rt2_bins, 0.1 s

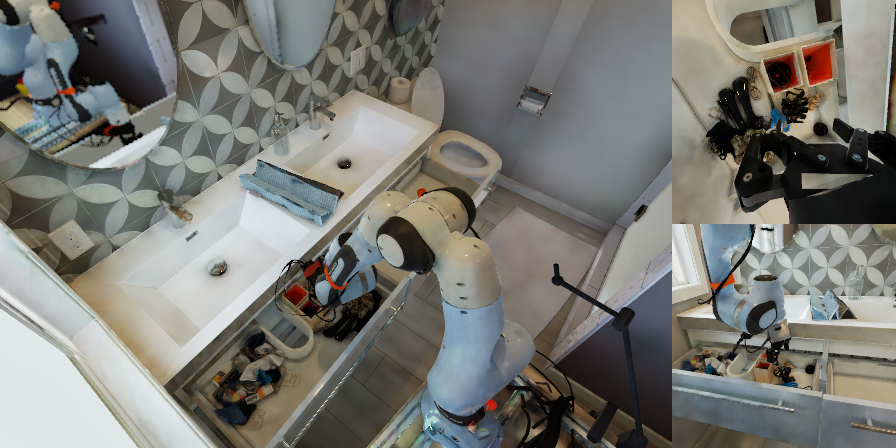R 544 -24 -126, 28 4 -96, 95 -12 27, 84. Camera -9 426 1043, 48 -43 -76, -67 -74 0

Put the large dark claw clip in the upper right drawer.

0 128 128 128 127 128 128 0
